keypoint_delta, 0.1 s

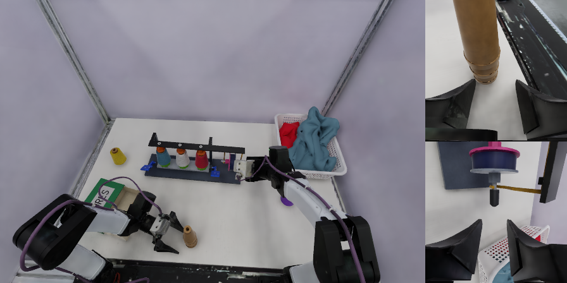R 172 729 471, -47 63 62, 6 -67 74, 41. L -114 820 204, 91 22 -34, -34 -4 -94, 67. Camera 849, 0 77 63, 100 0 0

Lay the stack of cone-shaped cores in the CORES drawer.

R500500500500503496500497503 L514501505505511507501503518
